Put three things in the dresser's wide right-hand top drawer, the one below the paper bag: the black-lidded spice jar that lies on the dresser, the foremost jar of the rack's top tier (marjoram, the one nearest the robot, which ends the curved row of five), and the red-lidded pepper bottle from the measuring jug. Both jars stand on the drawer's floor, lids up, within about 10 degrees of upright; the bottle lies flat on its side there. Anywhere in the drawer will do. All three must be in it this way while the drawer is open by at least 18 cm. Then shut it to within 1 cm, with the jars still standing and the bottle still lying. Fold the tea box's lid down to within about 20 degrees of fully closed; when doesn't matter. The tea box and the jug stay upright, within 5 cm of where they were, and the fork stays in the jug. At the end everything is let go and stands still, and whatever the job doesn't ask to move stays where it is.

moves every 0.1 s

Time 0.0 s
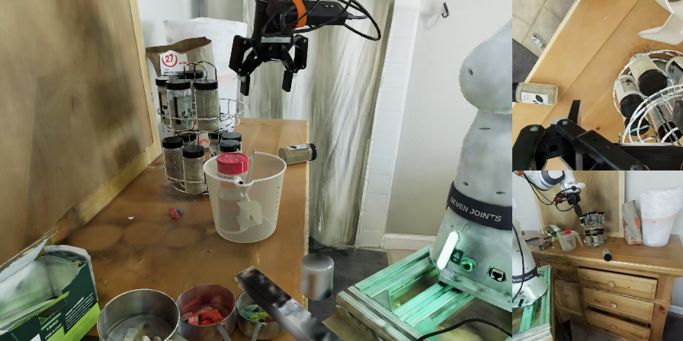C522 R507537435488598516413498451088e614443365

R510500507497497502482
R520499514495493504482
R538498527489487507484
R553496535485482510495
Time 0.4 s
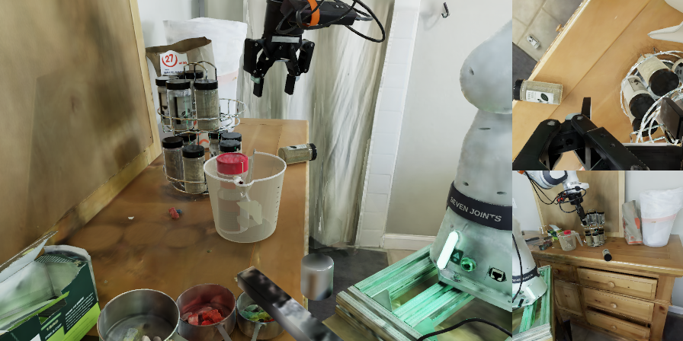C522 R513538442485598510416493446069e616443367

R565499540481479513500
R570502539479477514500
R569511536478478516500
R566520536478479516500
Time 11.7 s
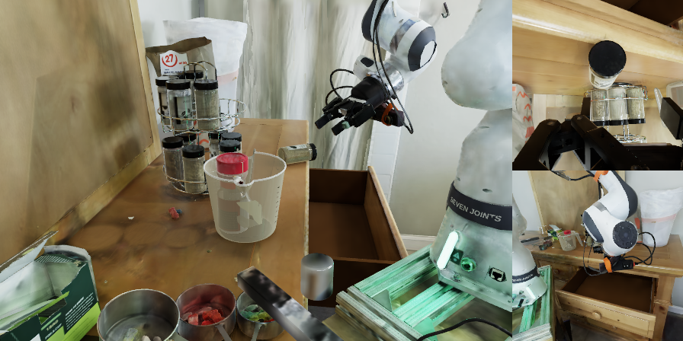C522 R544567479423551463541495409070e593443423

R495506511505505500500
R496506511505505500500
R496505508504503499500
R497504505503502499500
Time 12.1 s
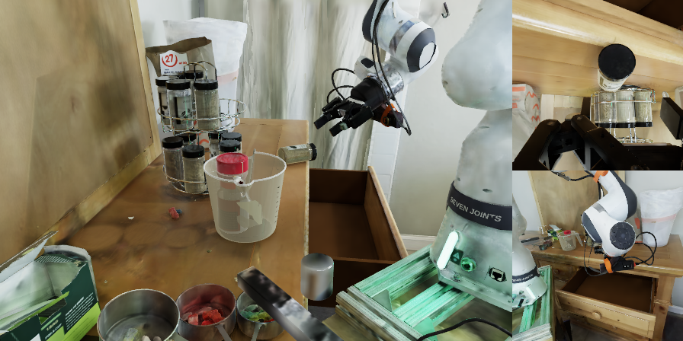C522 R543568481421552467538499407070e593443423

R498502503
hold
hold
hold
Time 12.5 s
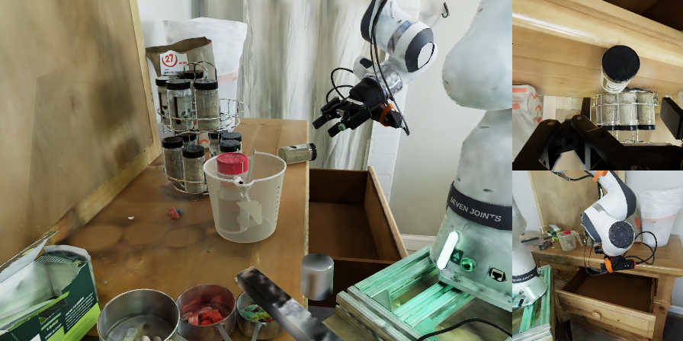C522 R542568482421553469537500407070e593442423

hold
R492509497
R483517493
R472528489
R464537487
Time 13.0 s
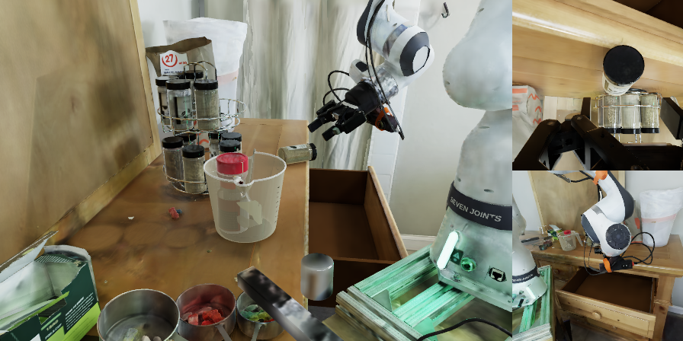C522 R538571480420553470536501407070e591443423

R465538487
R469535489
R477528493
R483522496
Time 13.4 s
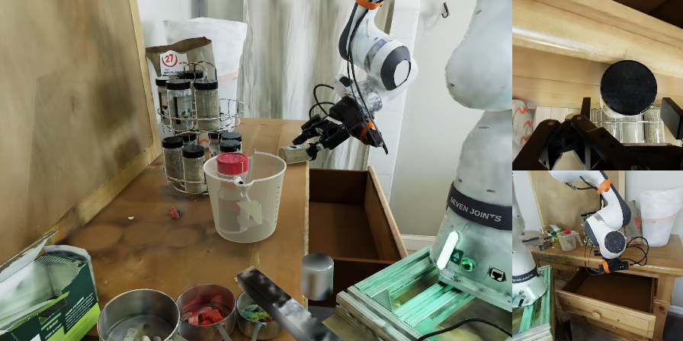C522 R528579475421553469536500407070e586445427

R490515500499499500460
R495511502500499500460
R497508503500499500460
R498507504500499500460
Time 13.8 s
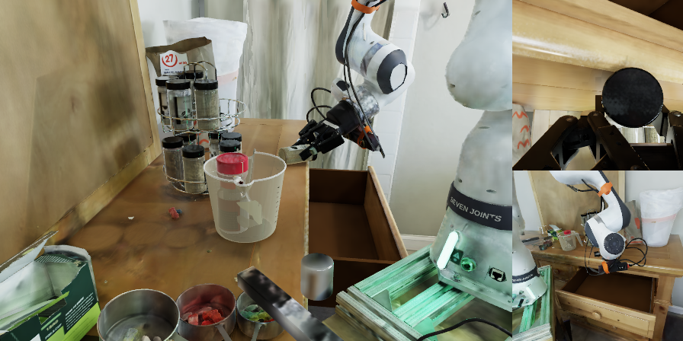C522 R527581475421553469536500407045e585446428

R498506504499499500460
R498506503499499500460
R501493505499499500460
R504480506499499500460
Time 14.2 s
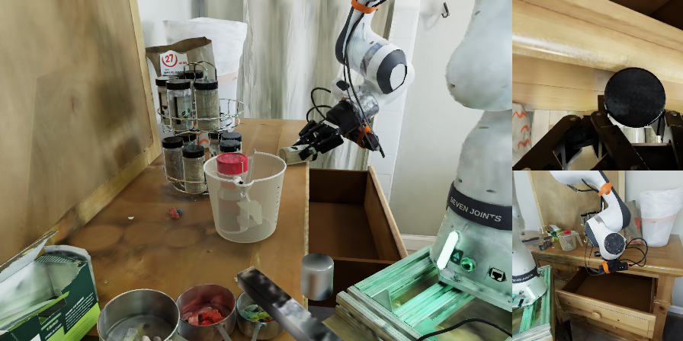C522 R527581475421553469537501407043e585446428

R514467509
R525455510
R523459506
R518466501
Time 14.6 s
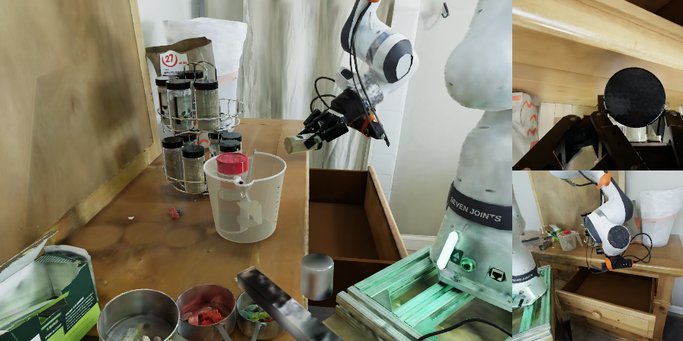C522 R531574480421554470537502407043e588444425

R510477495497500501490
R505486491496499500490
R504490489496499500490
R504490489496499500490
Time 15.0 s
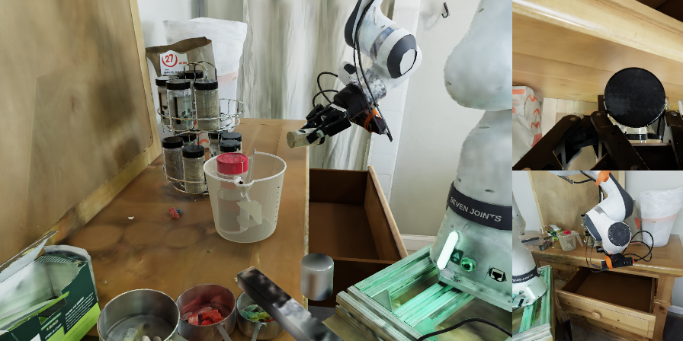C522 R532571480421554470537502407043e590443423

R504490492
R503491495
R503493498
R502497499
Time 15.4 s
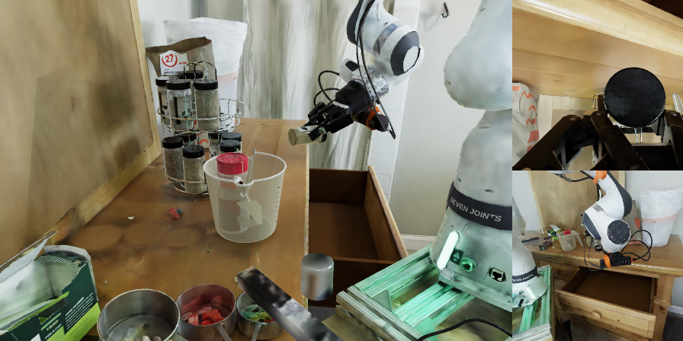C522 R533569478421553468537500407043e591442421

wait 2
R499502501
R499502501
R499502501
R499502501
R499502501
R499502501
R499502501
R499502501
R505502505500502496490
R511501508499505492490
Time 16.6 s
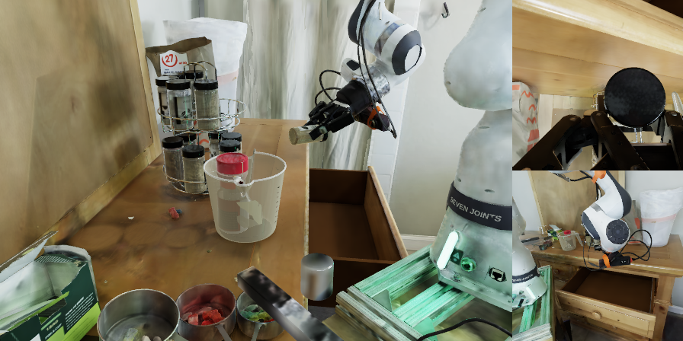C522 R534569478421553469536499407043e592442420

R523500515497510485490
R532497521495514480490
R538495524492519476490
R541495524490522474490
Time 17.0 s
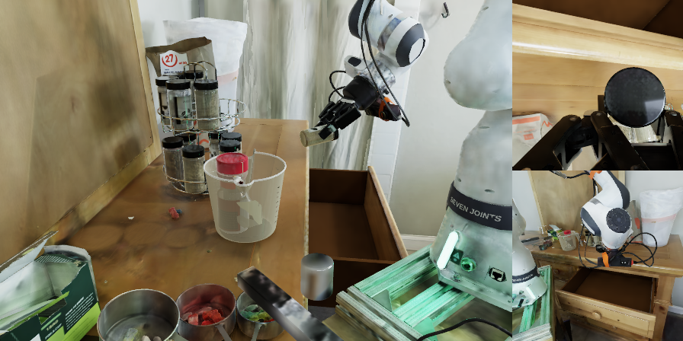C522 R542571484430567474523487404043e593441417

R540500522488525474490
R538505519487526474490
R536514515486527475490
R534520513486527475490
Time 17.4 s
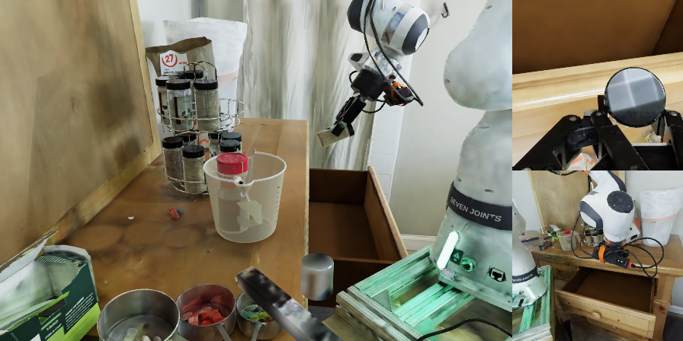C522 R553573490445581480493471404043e595440414

R532527511486527475490
R530534510485527475490
R526541508485527475490
R523545508485527475490
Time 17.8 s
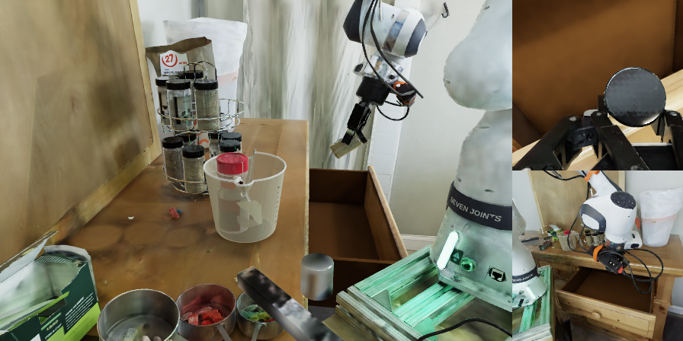C522 R563581491460589479460463416043e593441418

R517547509485527475490
R513547511486527475490
R508547512487528475490
R505546512487529475490
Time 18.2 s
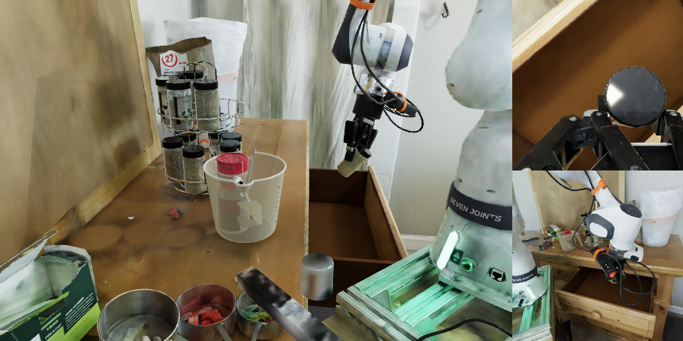C522 R567594491476593474431465437043e586445427

R501546512487529475490
R499545512488529475490
R496545512487528476490
R493545510486528476490
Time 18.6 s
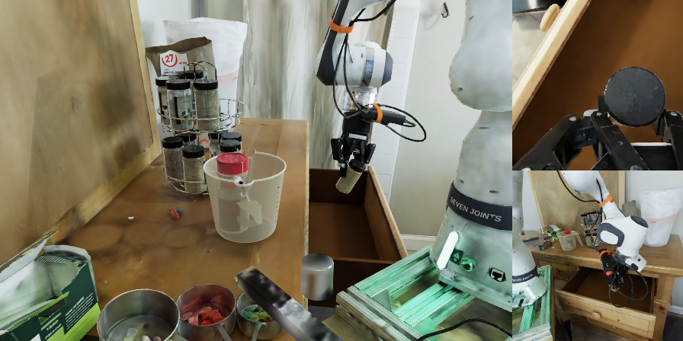C522 R566605492489594467409477465043e577453437

R491546508483528477490
R491546508481527477490
R492553509482524481490
R493560510484520484490
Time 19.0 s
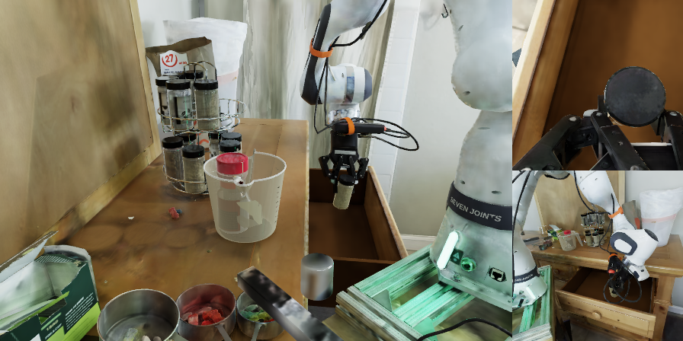C522 R563616491496589455401491490043e568464446

R495561509489513490490
R495560507493508495490
R494548506496505498490
R493535506498504500490
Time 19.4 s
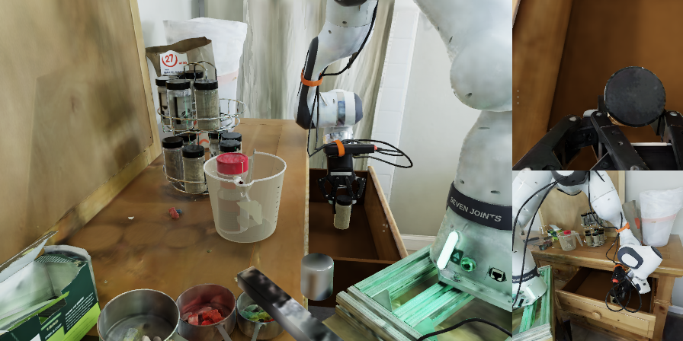C522 R564633492501585447400501499043e562480455

R492520507499504501490
R491510507500503501490
R491505506501503501490
R491503504500503501490
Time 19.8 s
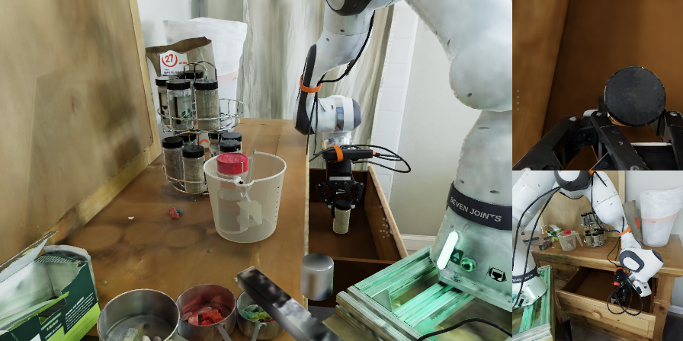C522 R564636493501585447400501499043e562484457

R492503502500503501490
R493503501500503501490
R494503501
R497503501
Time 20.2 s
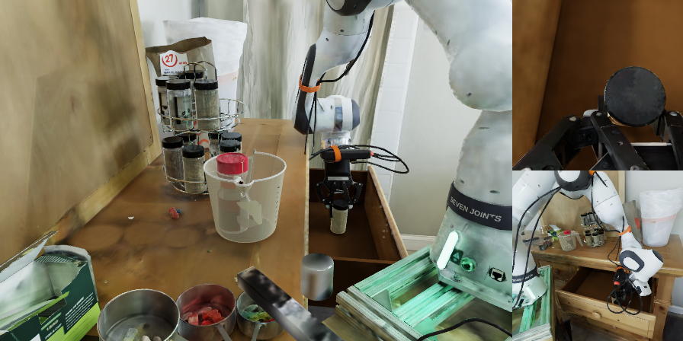C522 R562636493500585447400500501043e562484457

R499503501
hold
hold
hold
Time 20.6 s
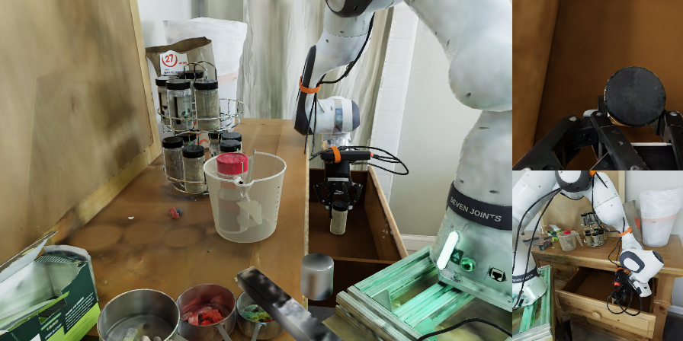C522 R562637493499585447400500502043e562485457

hold
hold
R500499500500500500519
R500499500500500500519
R500499500500500500519
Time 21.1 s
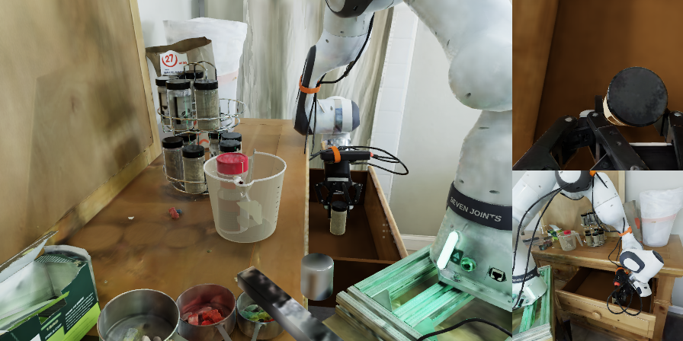C522 R562637493499585447400500502053e562485457

R500499500500500500514
R500487505
R501476511
R504455518
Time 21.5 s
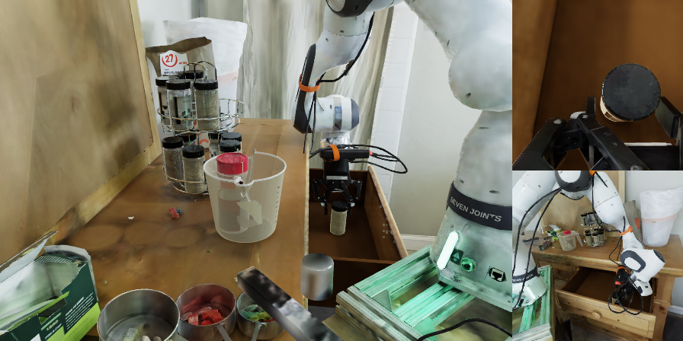C522 R561635495498585447400500502062e563483457

R508436522500500501500
R518421513501500504500
R526412502502501506500
R528408483504499509510
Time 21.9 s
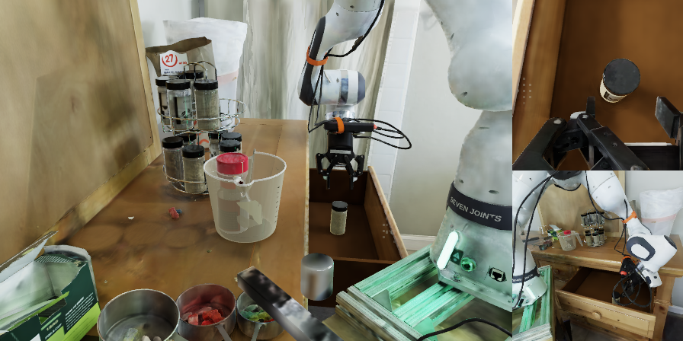C522 R564616502494585448400496505063e568473452

R527406467505496510510
R508407454506491509508
R489408448507486507500
R471412446508483505500
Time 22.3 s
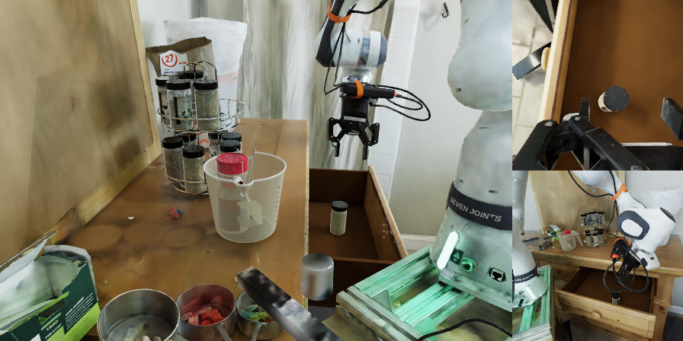C522 R566590496489587452401487499072e579454438

R462416446509481503500
R459419447510481502500
R460421449510481502500
R461424450510481502500
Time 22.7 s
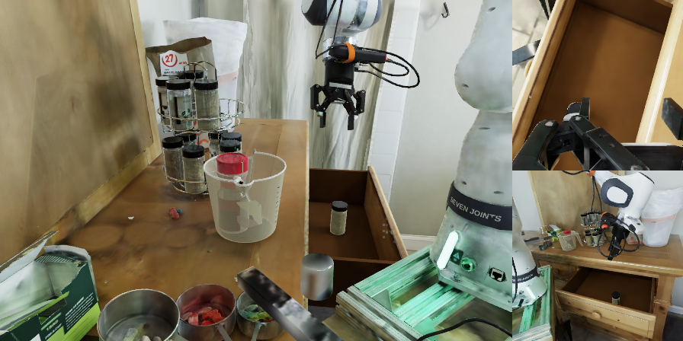C522 R552566484494591458403484480072e588441416

R463426452510482502500
R461430452511482502500
R459434452511482501500
R455441450511482501500
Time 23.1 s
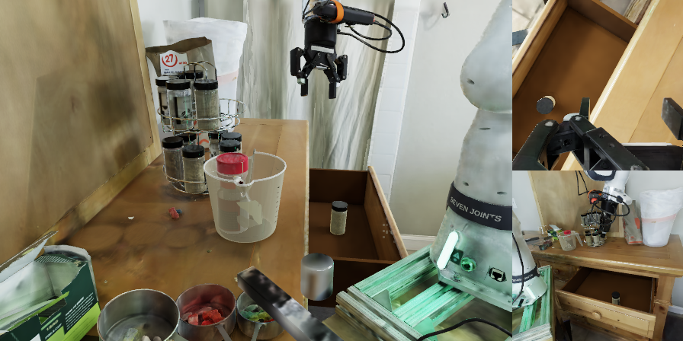C522 R537544471497594466409483462072e598437400

R452447450512482501500
R449454450512482500500
R447459450513482500500
R443465451513483500500
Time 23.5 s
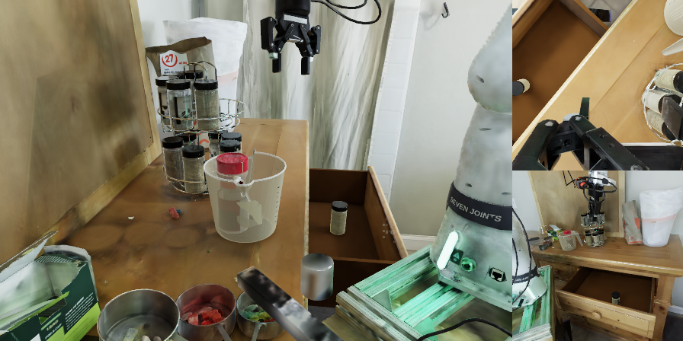C522 R519529455499597476418486445072e603437391

R440469452513483500500
R437476453513484500500
R433481455514485500500
R432487458514486501500
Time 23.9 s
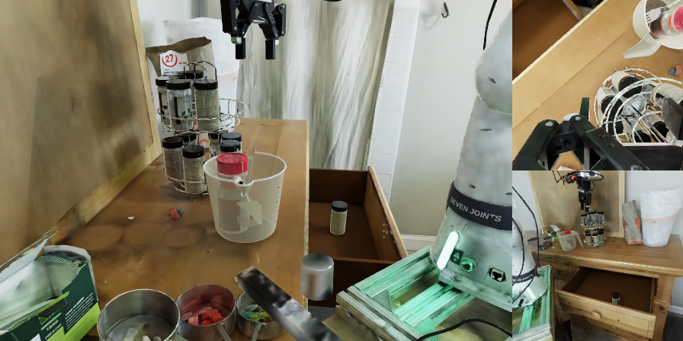C522 R500521437501599487427492432072e603437388

R430492461514487501500
R440497471511489501500
R449500479509491500500
R467502492506494500500
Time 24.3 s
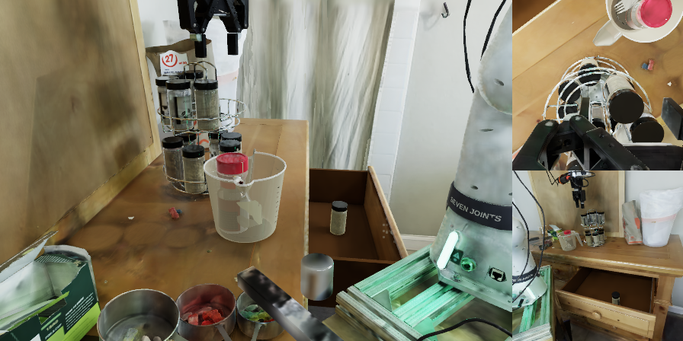C522 R485519425500600497435498424072e598437388

R479502501504497500500
R488502506503498500500
R493501507503498500500
R494501506503498500500
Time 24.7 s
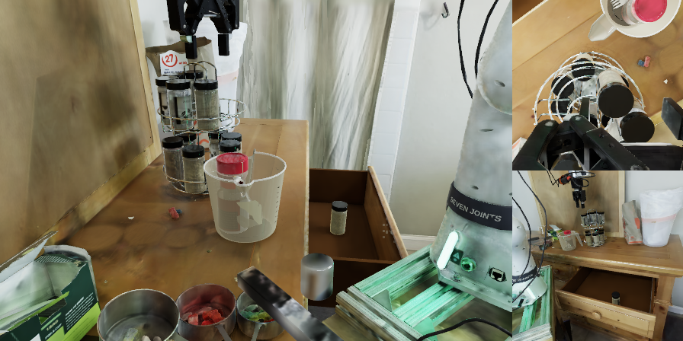C522 R482519425501600498436498423072e595437390

R495501505503498500500
R496501504
R496502502
R498501500
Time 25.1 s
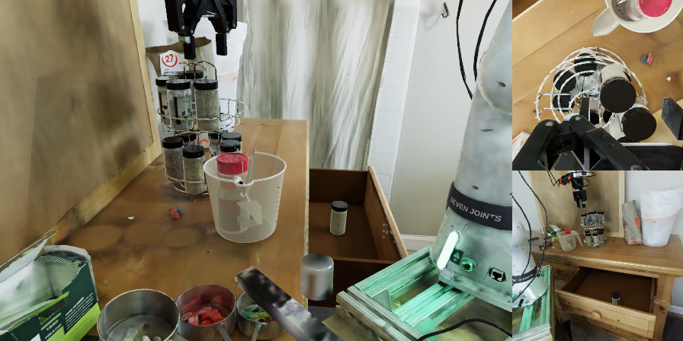C522 R481519426501600500437500422072e594437390

hold
hold
hold
hold
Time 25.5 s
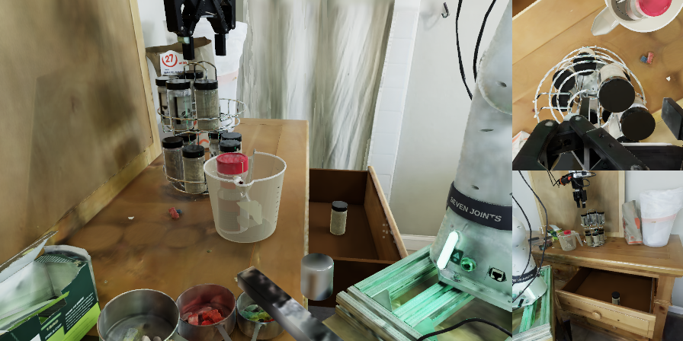C522 R481519426500600500437500422072e594437390

R499508503
R497517505
R497527506
R498535506
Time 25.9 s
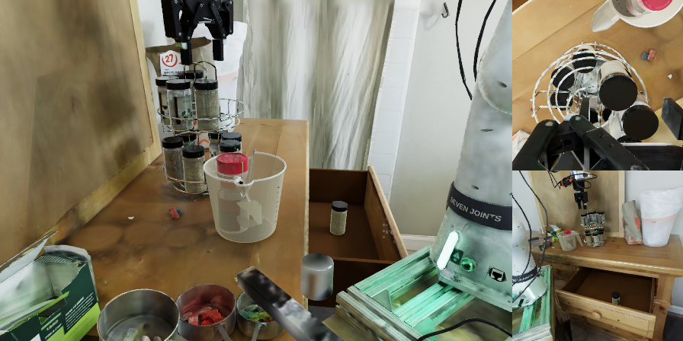C522 R479523427500600500437500422072e592437391

R501535504
R503531502
R504523501
R505518500
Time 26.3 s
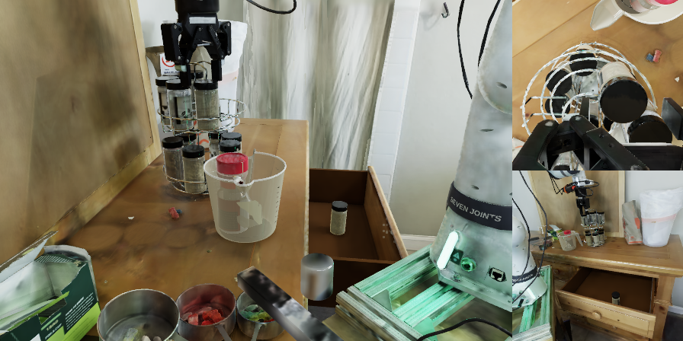C522 R478531428501600499437500422072e589437393

R505512500501501501460
R505508499501501501460
R505505499501501500460
R506503499500500500460
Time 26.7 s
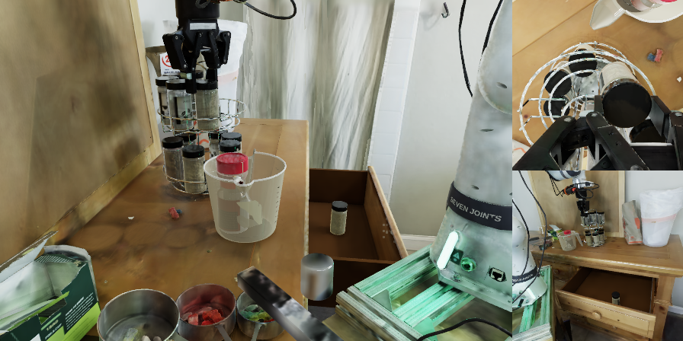C522 R478533428500600500437500423047e589437393

R506502499500500500460
R505502499500500500460
R506490498500500500460
R506478498500500500460
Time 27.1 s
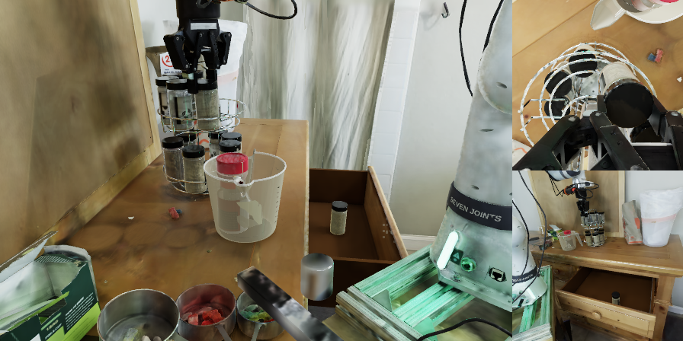C522 R478533428500600500437500423044e590437393

R508461498
R512446497
R519440496
R526441496
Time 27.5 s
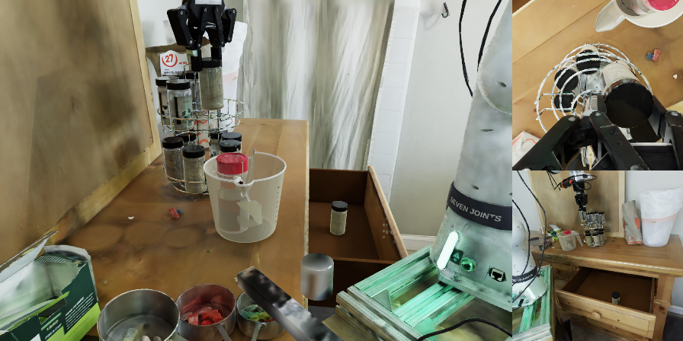C522 R482521428500600502436501423044e594437390

R521458496
R514474497
R506487497497499499490
R503494498497498499490
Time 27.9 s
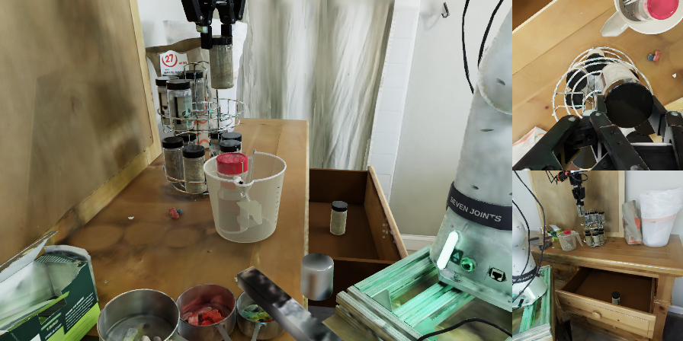C522 R486514427499600503435502424044e600437387

R501496498496498499490
R500496498497498499490
R498495498497499500490
R497496499
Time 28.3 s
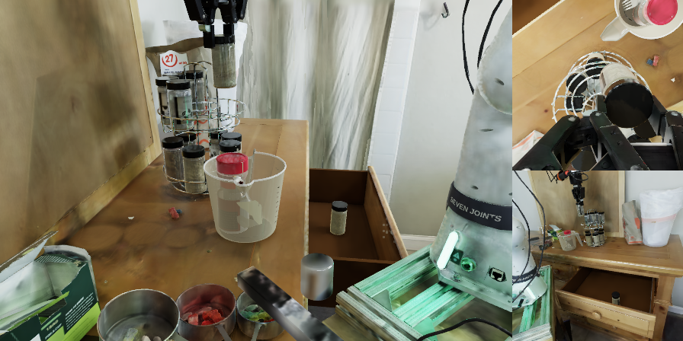C522 R487513427500600501436501423044e600437387

R497498499
R498500500
hold
hold
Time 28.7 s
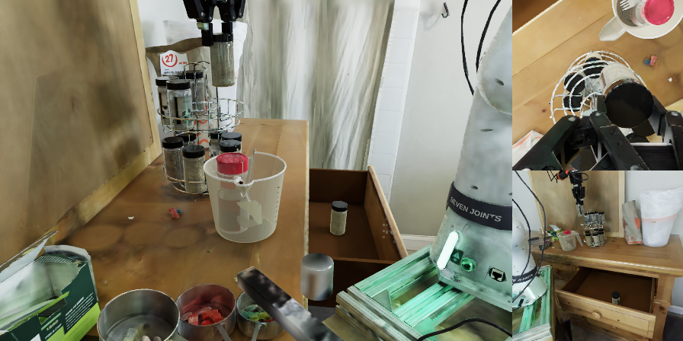C522 R486513427500600500436500423044e599437388

hold
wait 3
R510502508
R519504516
R538509531499501500490
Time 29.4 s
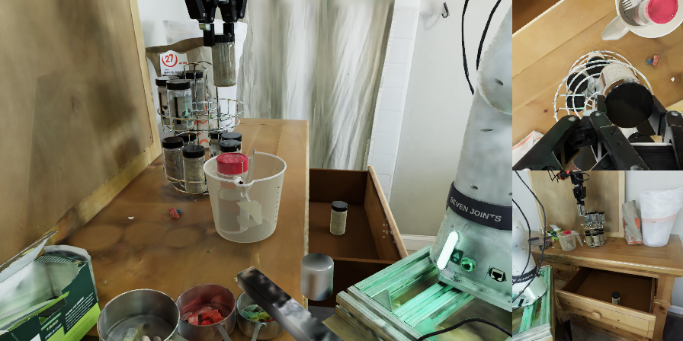C522 R487513430500600499436499423044e599437388

R554514542
R567520549498501500490
R572524551
R572530550
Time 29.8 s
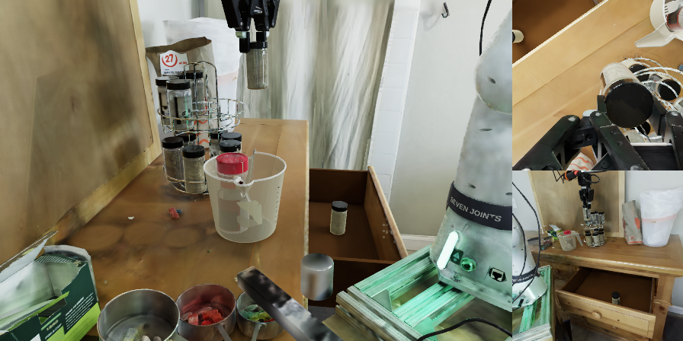C522 R504518446502600494435497424044e604437387

R569536550501500502490
R565543550502499502490
R563549549503498501490
R559555548503496501490
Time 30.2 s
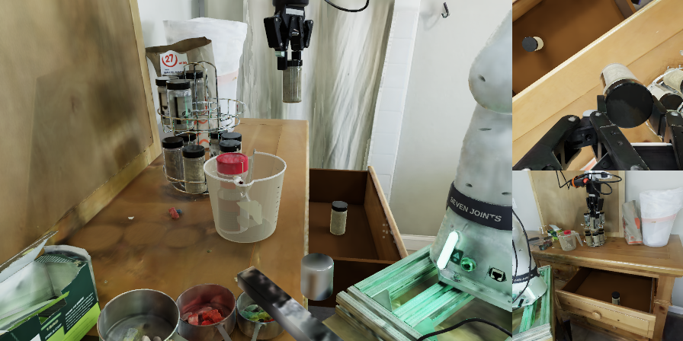C522 R523529463500600491434494425044e607437388

R556558547504496501490
R551563547504495501490
R548567547504495500490
R544571546504495499490
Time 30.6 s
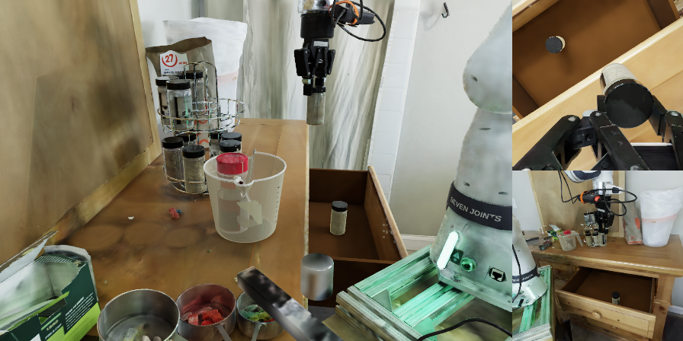C522 R538546478498600492436493423044e605437393

R540573546504495499490
R536576545504495498490
R534577545504496498490
R529580544504496498490
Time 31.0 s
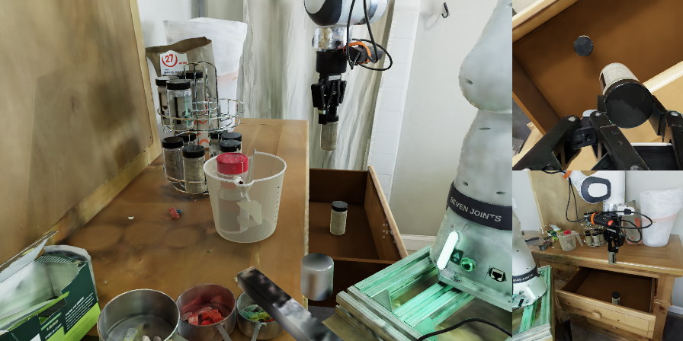C522 R549567491499600494438495421044e595438406

R525582543503496499490
R522583544503496499490
R521583546504497499490
R520583548504497499490
